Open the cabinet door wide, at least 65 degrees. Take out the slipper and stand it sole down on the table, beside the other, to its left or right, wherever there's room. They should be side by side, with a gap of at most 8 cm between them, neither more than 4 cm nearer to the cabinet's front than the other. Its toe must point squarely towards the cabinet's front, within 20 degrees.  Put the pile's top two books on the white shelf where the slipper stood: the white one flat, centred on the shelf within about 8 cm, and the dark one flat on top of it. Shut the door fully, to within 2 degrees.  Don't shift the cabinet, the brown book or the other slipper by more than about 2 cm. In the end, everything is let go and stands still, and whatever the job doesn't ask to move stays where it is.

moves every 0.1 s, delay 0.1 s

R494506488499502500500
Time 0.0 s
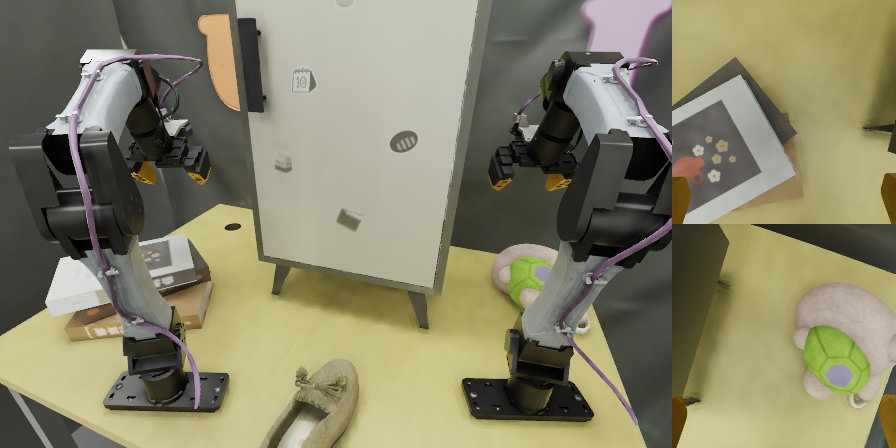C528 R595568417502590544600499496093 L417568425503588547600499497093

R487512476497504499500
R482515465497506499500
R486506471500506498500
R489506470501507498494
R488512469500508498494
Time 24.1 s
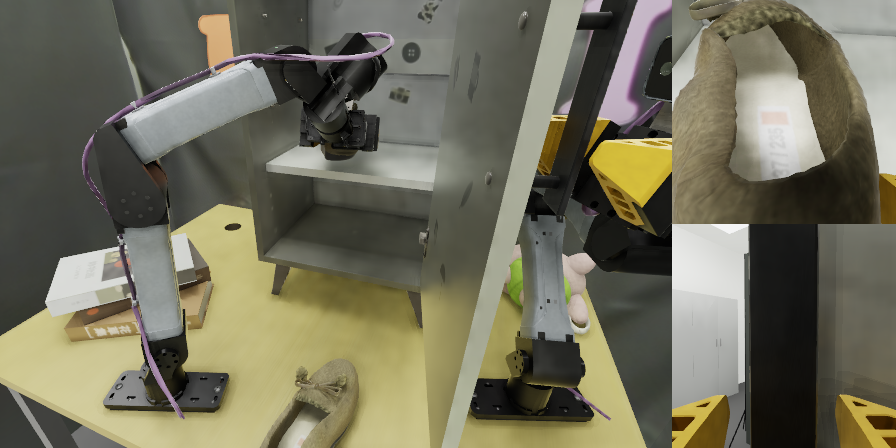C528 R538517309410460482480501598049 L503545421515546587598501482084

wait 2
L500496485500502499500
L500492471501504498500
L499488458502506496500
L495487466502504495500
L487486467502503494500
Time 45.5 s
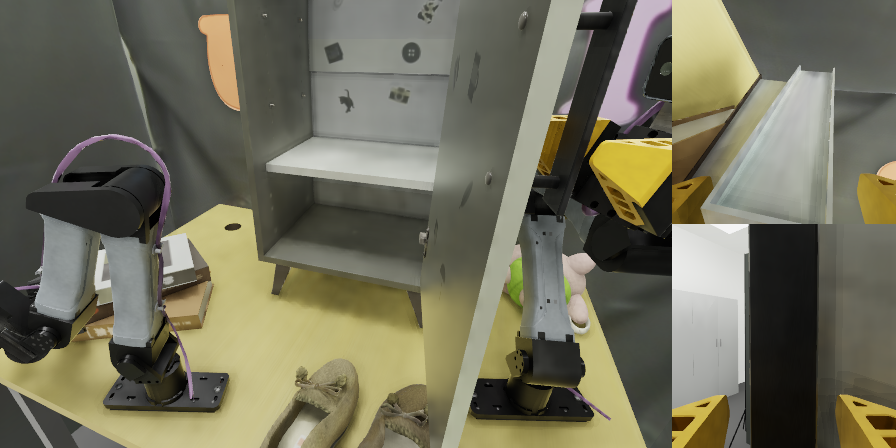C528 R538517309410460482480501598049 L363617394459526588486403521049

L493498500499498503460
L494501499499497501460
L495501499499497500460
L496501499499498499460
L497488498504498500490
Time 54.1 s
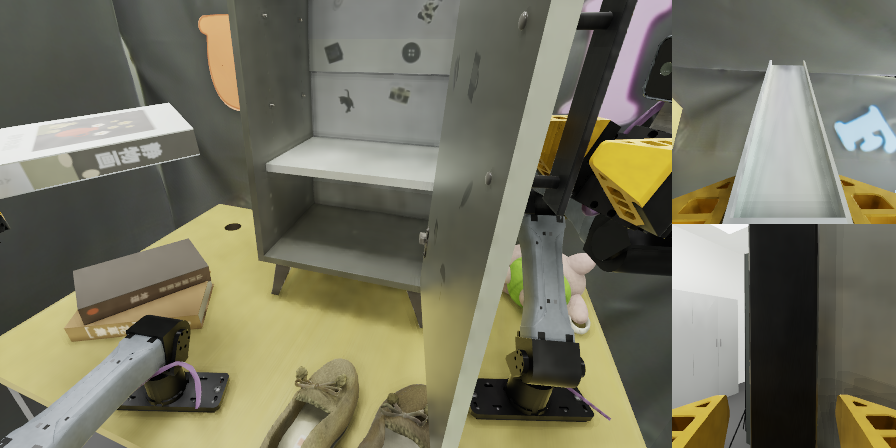C528 R538517309410460482480501598050 L396536346458496590491401491036

L519480528508530497490
L522478529508532497490
L524475529509532495490
L524473527510532494490
L526471527510531493490
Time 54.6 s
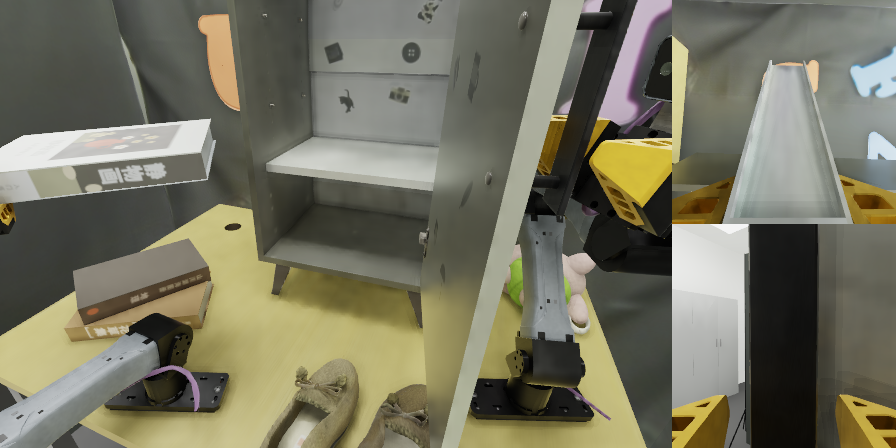C528 R538517309410460482480501598050 L399538353492499600491400498036

L528471527510531492490
L533470528509530492490
L538471530509530491490
L546471531508530491490
L551469531509531490490
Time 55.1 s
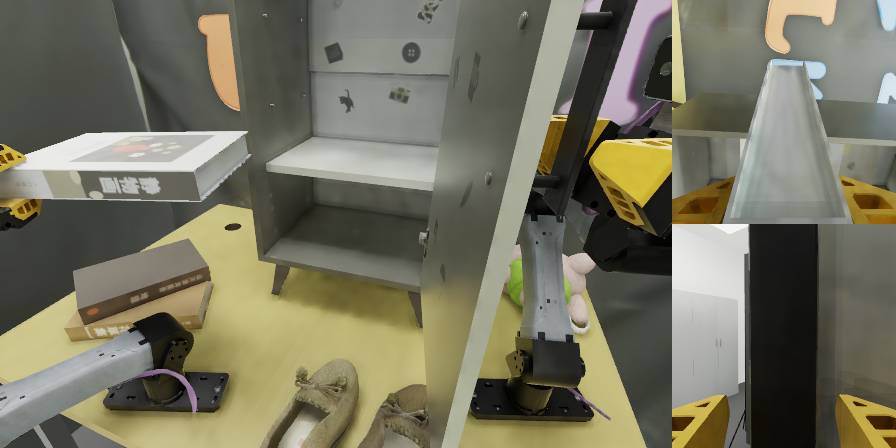C528 R538517309410460482480501598050 L406540362527503596493400505036

L555464527510531487490
L558459524512530484490
L548455517512523482490
L549454513512520480490
L551453512512519479490
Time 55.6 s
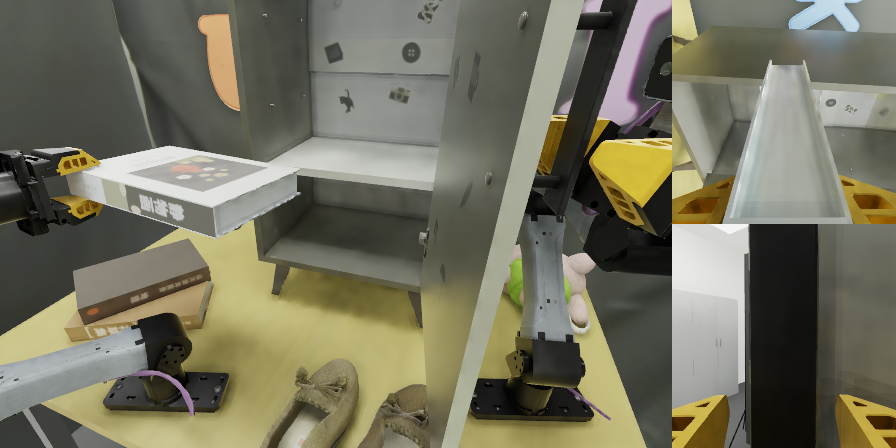C528 R538517309410460482480501598050 L421544369555509583500401510036

L557454514511520479490
L560456514510520480490
L560456513510518480490
L556455512510515480490
L557455516509511480490
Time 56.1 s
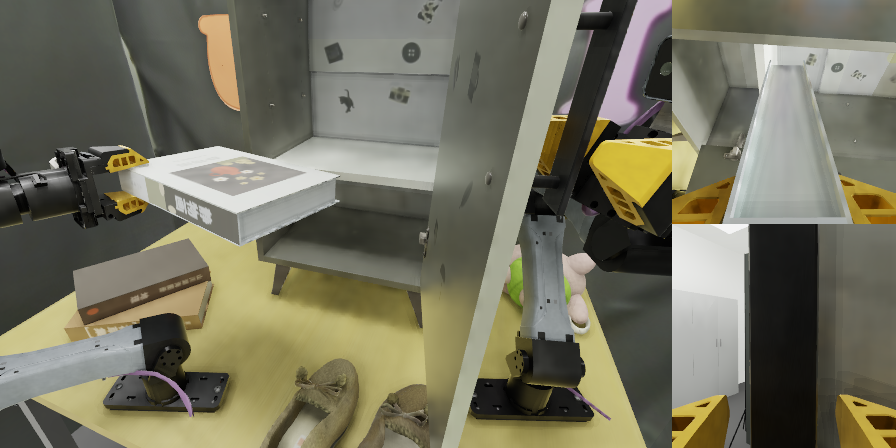C528 R538517309410460482480501598050 L437545374569508572500401511036

L558456520509509481490
L549456517509507481490
L545456521509503480490
L540456525509498479490
L538456530510494478490
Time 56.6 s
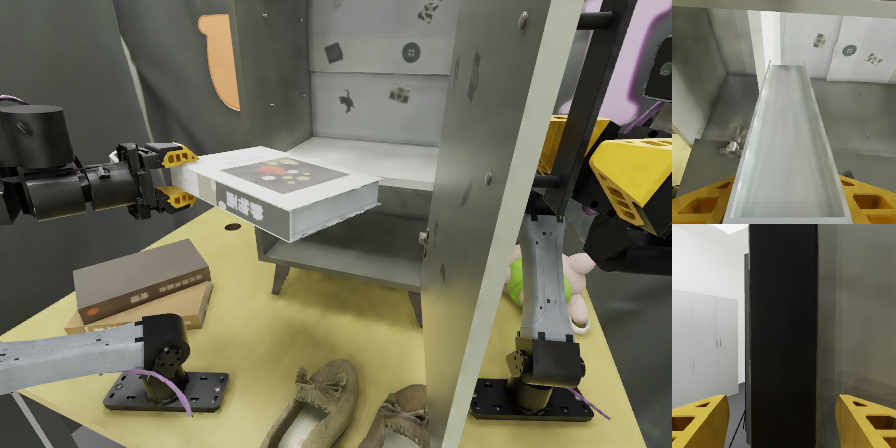C528 R538517309410460482480501598050 L452545380572509569502401512036

L536457535510491479490
L531458536510488479490
L525458537510486479490
L521458536511485479490
L519458534512486479490
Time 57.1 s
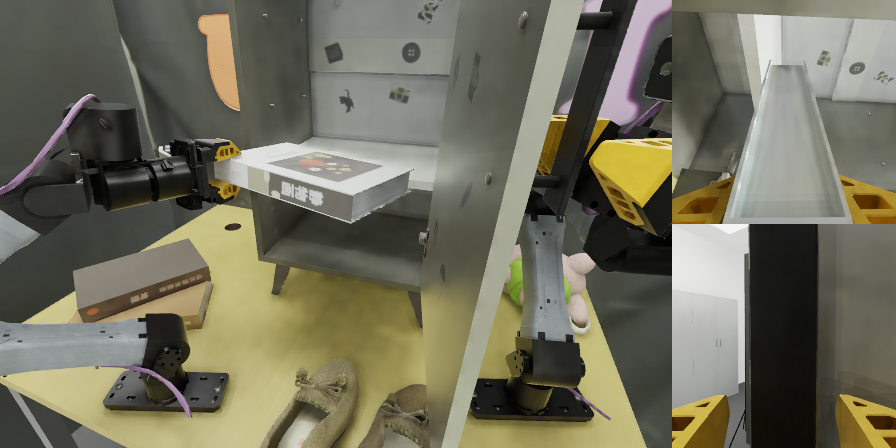C528 R538517309410460482480501598050 L464547393562511577503401512036

L520458532513487479490
L519460531513487480490
L517461532513487480490
L516462531513487481490
L514464531513486482490
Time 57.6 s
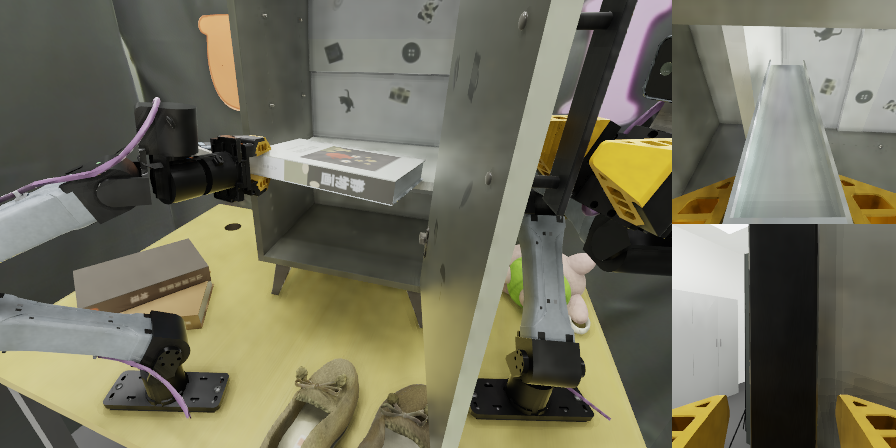C528 R538517309410460482480501598050 L473549405551512585503401512036

L511464530514486483490
L505464523513489483490
L502466521513489483490
L501467519513490484490
L502468518512490484490
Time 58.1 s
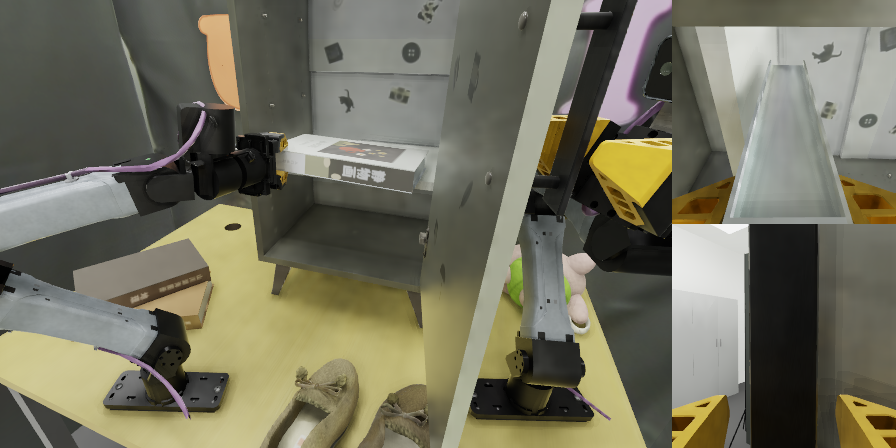C528 R538517309410460482480501598050 L478549413541510591503401510036

L501469514512492484490
L499468512512493485490
L498469511512493485490
L499470512511493485490
L499470512511493486490
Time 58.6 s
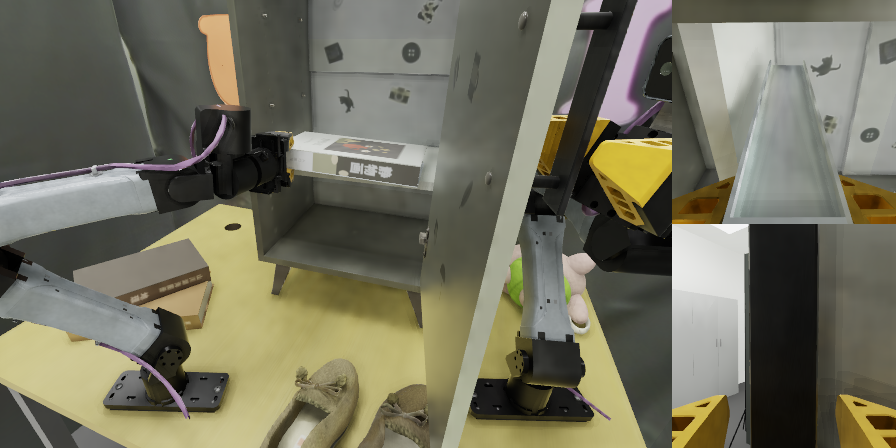C528 R538517309410460482480501598050 L480549417535509593502400509036

L499470512511493486490
L498471512511493486490
L496470509511494487490
L495469506511495487490
L494469504510496487490
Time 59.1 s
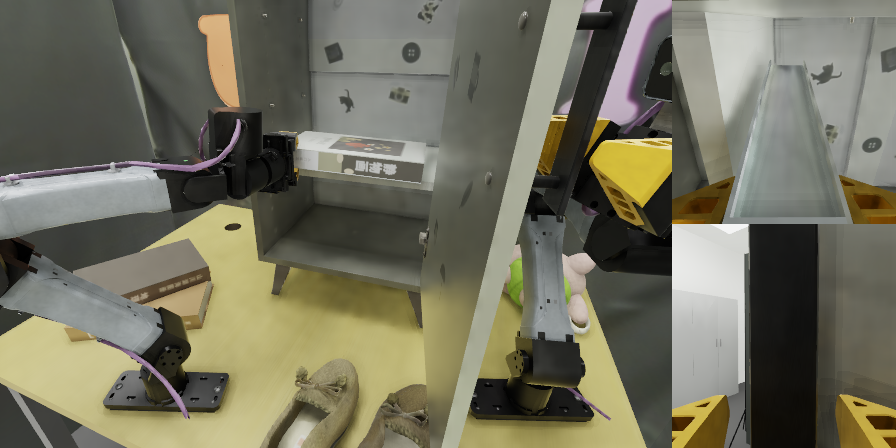C528 R538517309410460482480501598050 L481550420531508595501400508036

L495469504510496487490
L495469503510497487490
L495469503510497487490
L496469503510497487490
L497470502510498487490
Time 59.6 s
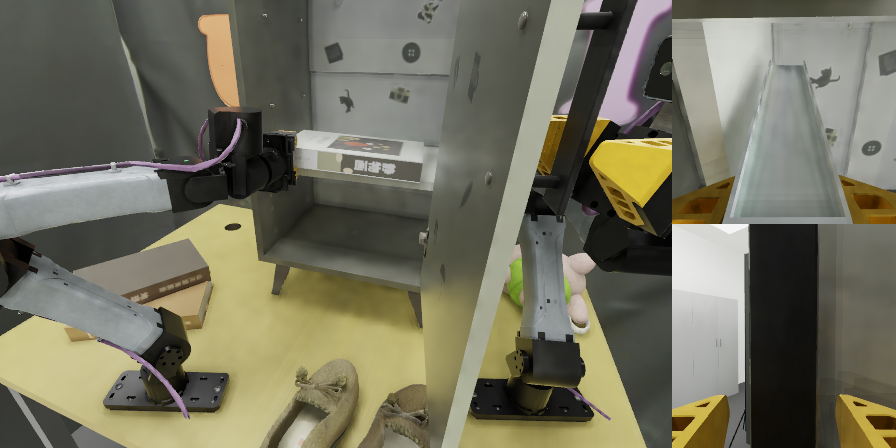C528 R538517309410460482480501598050 L480549421529507595502400507036

L498471501509499486490
L500473499508501486490
L501475498507501487490
L501479498506502488490
L501481498506501490490
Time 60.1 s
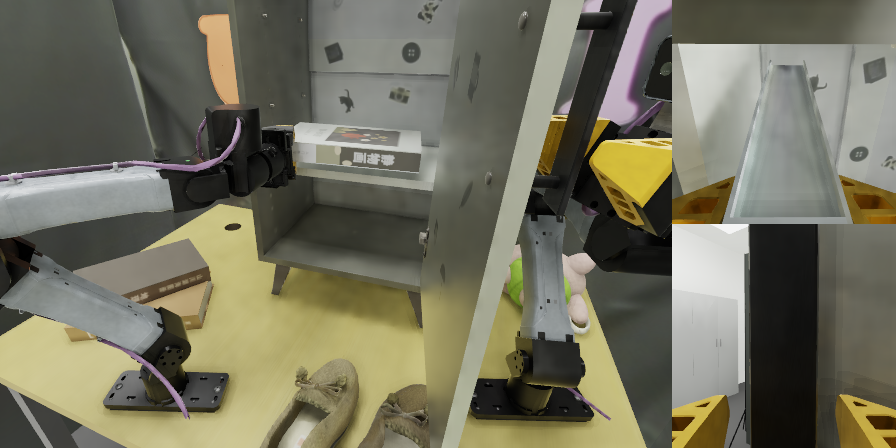C528 R538517309410460482480501598050 L480547422527503596499400504036

L501482498506501490490
L501482498506501490490
L501482498505501490490
L500483498505501491490
L500483499505501491490
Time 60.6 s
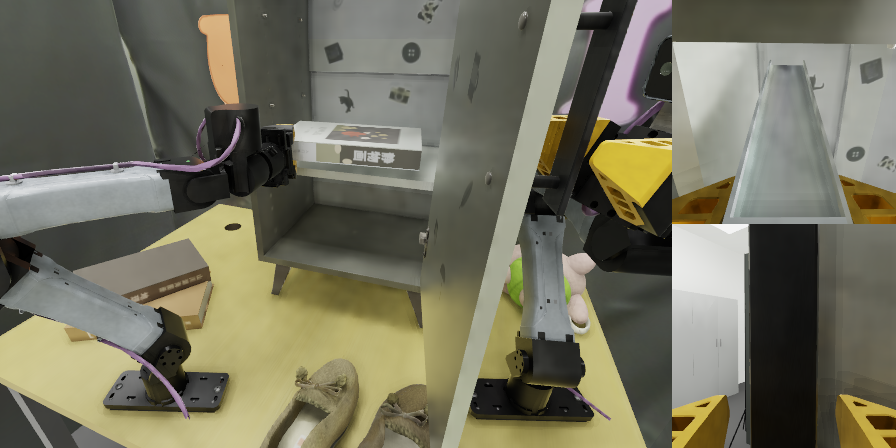C528 R538517309410460482480501598050 L480546422527502596498400503036

L500483499505501491490
L500483498505501491490
L500482498505501491490
L499481499505501491490
L498481499505500491490
L499481499505501491490
L499488499505501493490
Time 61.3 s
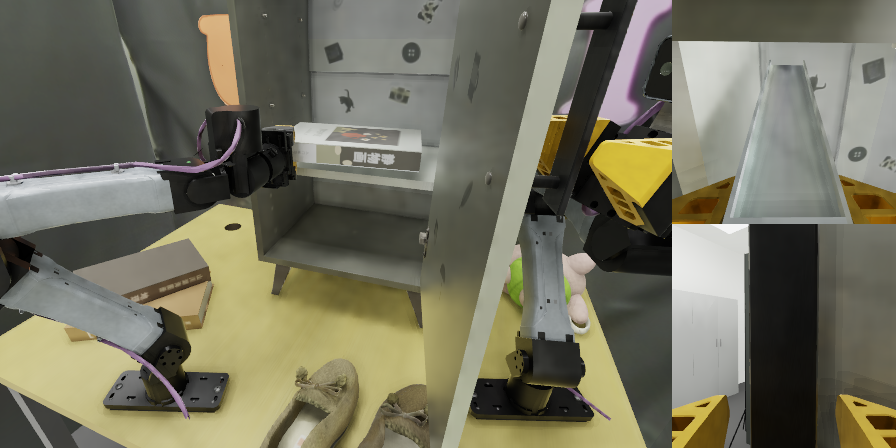C528 R538517309410460482480501598050 L480547422527503596498400503036

L499495499504501495490
L500502499503501497490
L500504499503501498490
L500504499503501499490
L500505499503501500490
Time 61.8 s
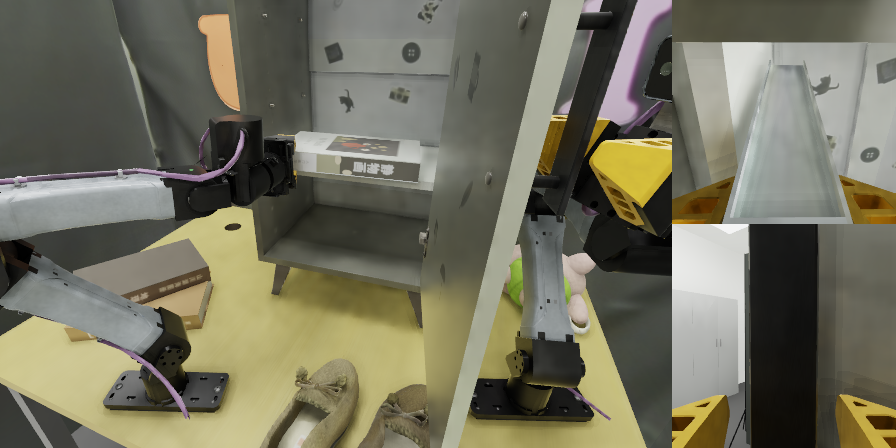C528 R538517309410460482480501598050 L479552422527504596499400505036

L500510499502501502490
L501515500501501505490
L502513500501501506490
L503510501501501507490
L503509501501501507490
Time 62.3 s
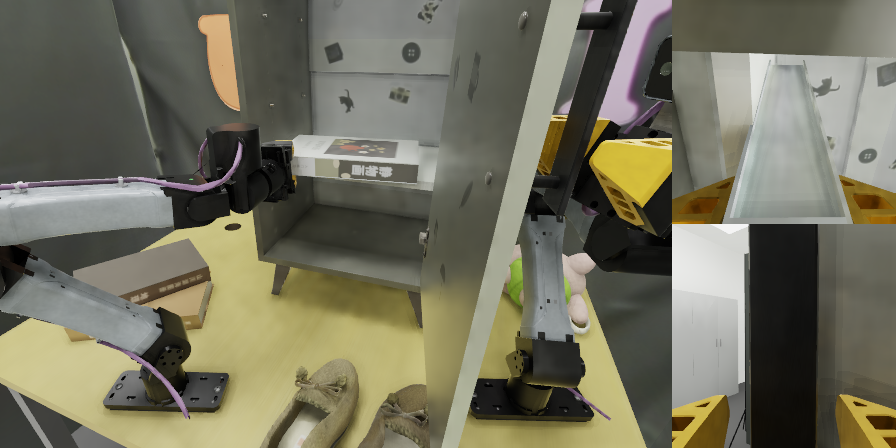C528 R538517309410460482480501598050 L479554421527503596497400504036

L503509501501501507490
L503509501501501507540
L503509501501501507540
L503511501500501508540
L506527503496500516509
L506528503495500516500
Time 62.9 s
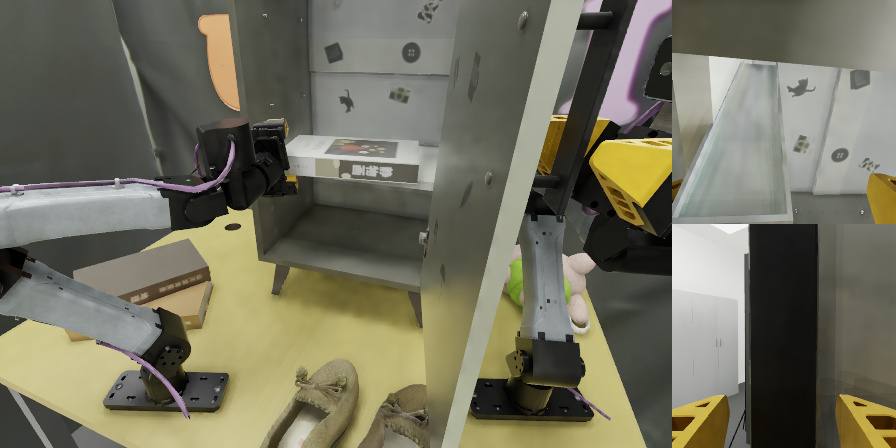C528 R538517309410460482480501598050 L478548421527495596487401498082

L506529503494500516500
L505529503494500515500
L505529503494500514500
L501528491494500513500
L496524480494500511500
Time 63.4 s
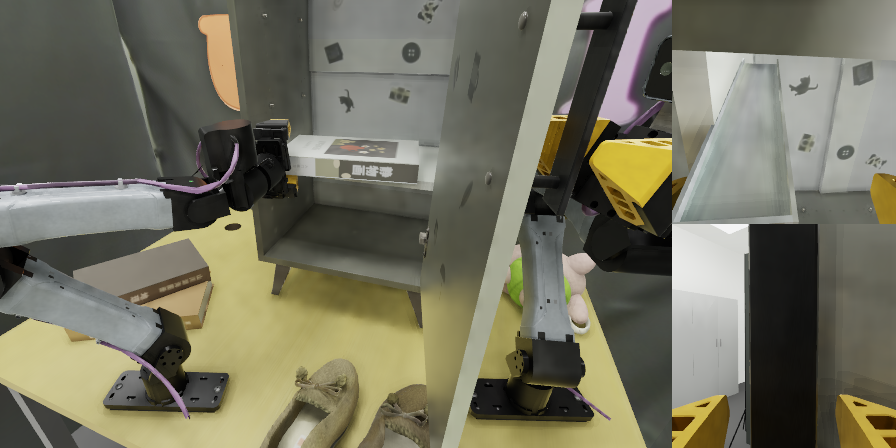C528 R538517309410460482480501598050 L479550421528497596494400498083

L490519470495499509500
L483513467496497507500
L480514475496494507500
L482517485495493508500
L486519494495493509500
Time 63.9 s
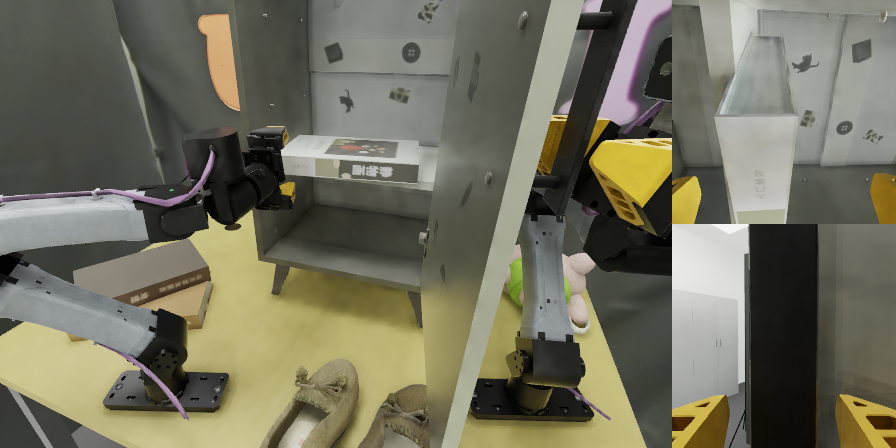C528 R538517309410460482480501598050 L478550409533497594493400499083

L489519499495494509500
L499516497496495508464
L509513494496496507464
L517511492497496507460
L520507493497495505464
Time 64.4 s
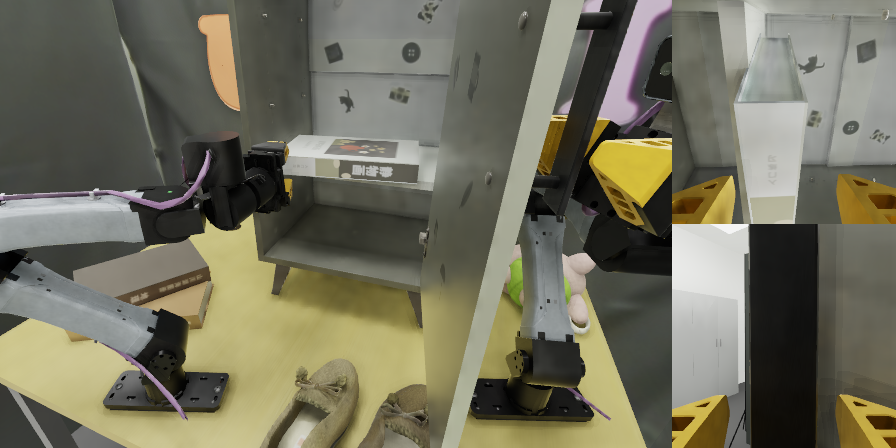C528 R538517309410460482480501598050 L481554406532501595499400501037

L518498493498494502470
L516489493499494498488
L515487493499494497500
L515488493499494497500
L511490494499494497500
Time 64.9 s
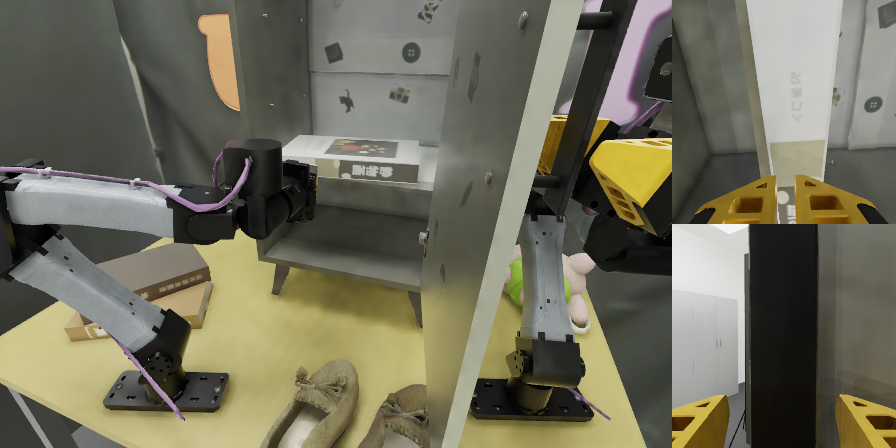C528 R538517309410460482480501598050 L493555403532503595504400502005

L507492496499495497500
L502493507499495498500
L501493516499495498500
L502494523499496498500
L504495526499497499500
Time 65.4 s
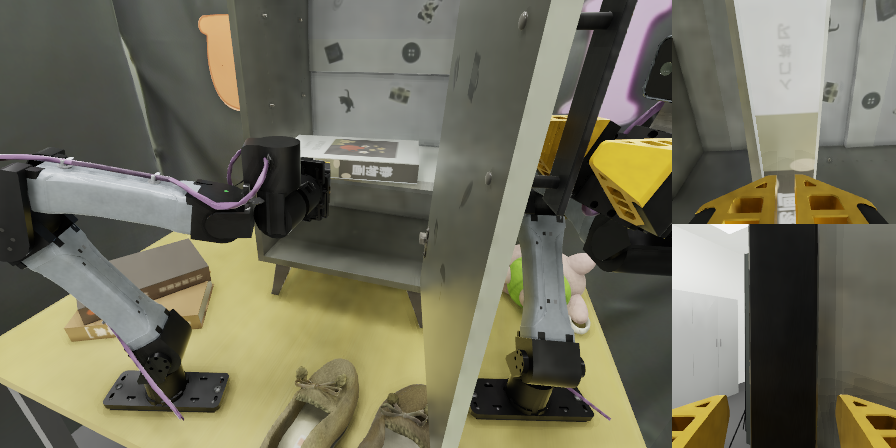C528 R538517309410460482480501598050 L496554405528502596502400502005

L507496524
L509495519
L508495517
L507496512
L507497510
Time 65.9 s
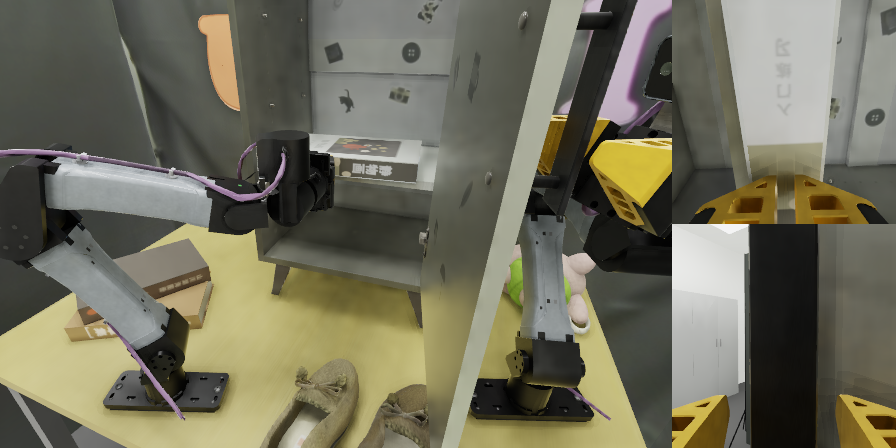C528 R538517309410460482480501598050 L498554413526502596501400502005

L506497509
L506497511
L506498512
L506498512
L506498511
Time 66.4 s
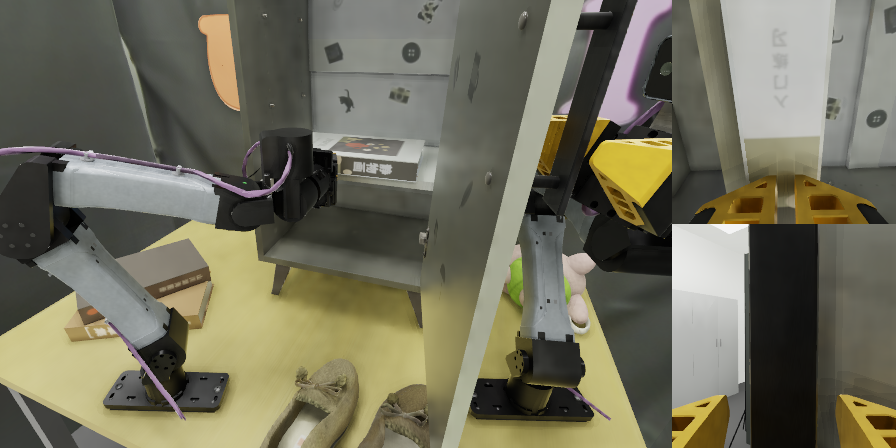C528 R538517309410460482480501598050 L499553416527502596500400502004

L504498508
L503498506
L502498505
L502499504
L502499504
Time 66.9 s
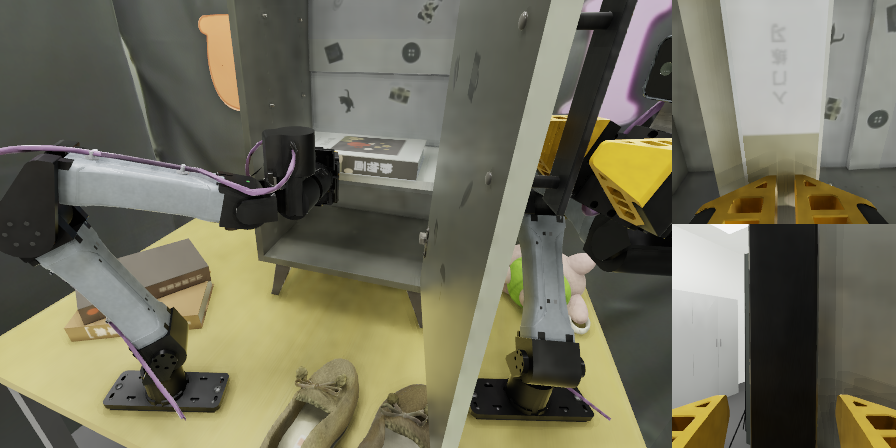C528 R538517309410460482480501598050 L500553417528501596500400502004

L502499504
L501499504
L500500502
hold
L499502500
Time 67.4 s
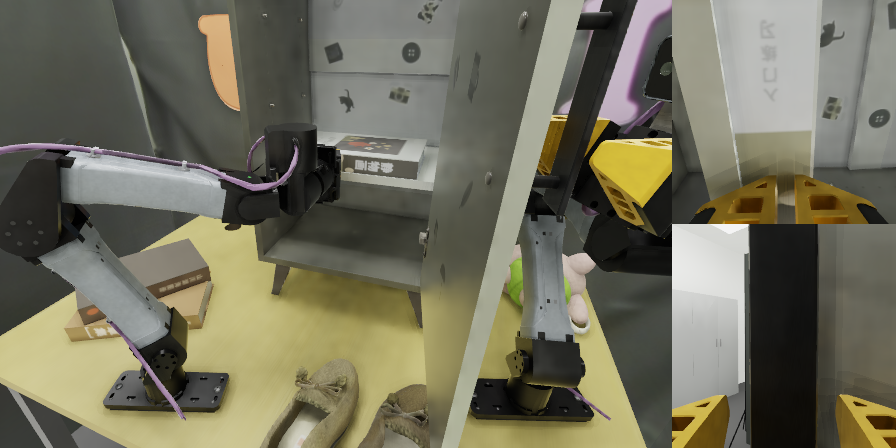C528 R538517309410460482480501598050 L500552418528502596501400502004

L499502500
L499502500
L499502500
hold
hold
